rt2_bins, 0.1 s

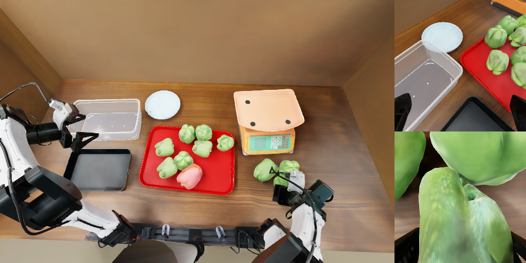R 174 -363 30, 49 -7 -87, -14 -99 -1, 71. L 318 375 272, 54 -60 -59, -73 -69 3, 96. Camera -4 -12 845, 48 2 -88, 3 -100 0

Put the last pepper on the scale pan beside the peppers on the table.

0 126 129 128 129 128 127 76 128 128 128 128 128 128 0
